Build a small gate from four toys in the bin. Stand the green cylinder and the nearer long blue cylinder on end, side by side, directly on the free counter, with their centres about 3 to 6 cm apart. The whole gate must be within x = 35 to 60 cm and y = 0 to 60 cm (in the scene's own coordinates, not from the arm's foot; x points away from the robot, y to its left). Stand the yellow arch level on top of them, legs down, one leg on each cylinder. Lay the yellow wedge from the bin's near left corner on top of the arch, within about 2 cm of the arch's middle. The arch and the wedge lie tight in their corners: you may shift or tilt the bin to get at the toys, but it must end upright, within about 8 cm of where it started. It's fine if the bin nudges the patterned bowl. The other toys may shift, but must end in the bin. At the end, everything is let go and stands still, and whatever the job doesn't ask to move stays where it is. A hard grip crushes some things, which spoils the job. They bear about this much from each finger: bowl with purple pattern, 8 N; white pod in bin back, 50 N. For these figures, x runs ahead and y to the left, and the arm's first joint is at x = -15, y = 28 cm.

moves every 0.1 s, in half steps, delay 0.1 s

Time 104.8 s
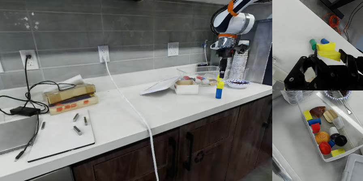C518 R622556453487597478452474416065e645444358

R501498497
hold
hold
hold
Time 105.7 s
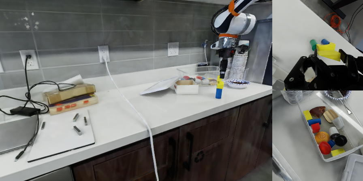C518 R623557452489597480453477415065e645443356

R496512493
R498504496
hold
hold
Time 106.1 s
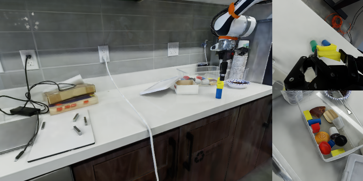C518 R623559451489598482453479414065e644442356

R496502497499502498517
R496502497499502498517
R496502497499502498517
R499500498501502497510
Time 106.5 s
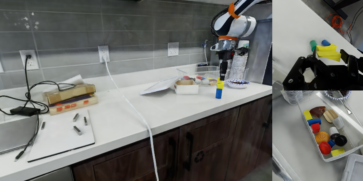C518 R622560451490598482453479414075e644442356

hold
hold
hold
hold
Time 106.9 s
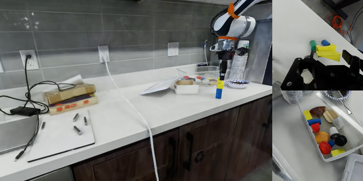C518 R622560451490598482453480414082e644442356

hold
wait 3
R498472501
R496442502
R491410505
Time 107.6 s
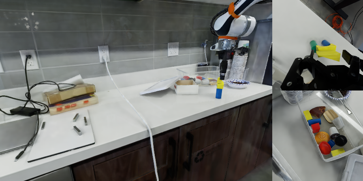C518 R622558451491598483452480414082e644442355

R487384505
R476366510496500502507
R467358514496500502507
R473398514495500503506
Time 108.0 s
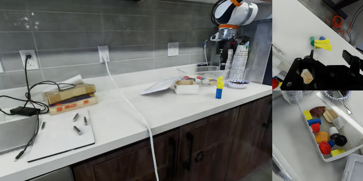C518 R621543452491598484452482414086e643439350

R480442510495500503500
R488480506493500504500
R490500503493500504500
R493504504493500504500
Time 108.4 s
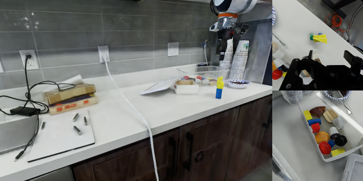C518 R619532453492599485452483414089e643438348

R491504505493500504500
R492502506495500503500
R493500508
R494500505
